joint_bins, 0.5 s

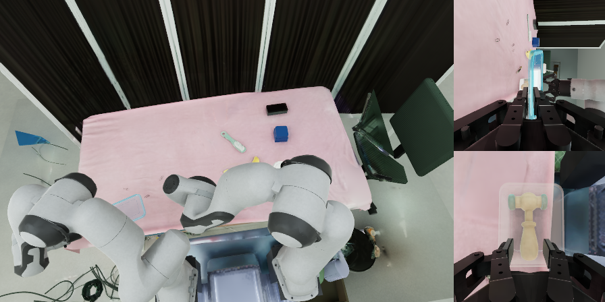R joints 38 6 21 -141 -14 131 112, 236 88 97, -1 -30 -95, -100 -4 2, 39. L joints 45 41 30 -115 -45 66 41, 235 512 114, 30 -94 -16, 5 -15 99, 7. Camera -114 18 1243, 48 -3 -88, -11 -99 -2

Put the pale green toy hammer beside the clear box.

130 141 124 127 118 142 136 117 128 128 128 128 128 128 128 0
